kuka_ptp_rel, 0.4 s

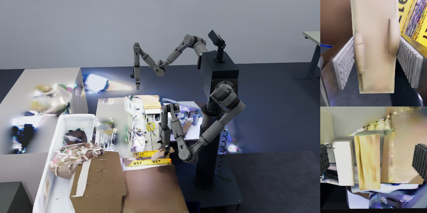R joints -60 80 118 -106 18 140 -3, 460 -411 213, 2 -1 -100, 2 -100 1, 81. L joints 45 80 -49 -112 -54 114 -97, 325 265 131, -1 0 -100, 26 -96 0, 42. Camera 495 1561 1365, -9 -82 -56, -99 11 0

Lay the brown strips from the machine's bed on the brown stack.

L: PTP_REL {A1 9.30, A2 -9.52, A3 -5.22, A4 6.34, A5 5.65, A6 -10.74, A7 19.59}
L: GRIP(36.1)
